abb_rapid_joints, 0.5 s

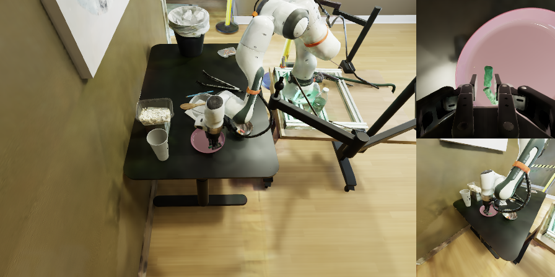R joints 33 43 5 -111 -15 152 17, 475 362 21, 1 -6 -100, 52 -85 6, 28. Camera 464 1075 1037, 3 -60 -80, -100 -5 0
MoveAbsJ [32.5,43.0,4.8,-111.3,-15.1,152.3,17.2], vmax, fine, tool0;
g_MoveTo 28.1;

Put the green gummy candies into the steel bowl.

MoveAbsJ [32.8,44.2,4.4,-110.6,-15.4,153.6,17.5], vmax, fine, tool0;
g_MoveTo 28.8;
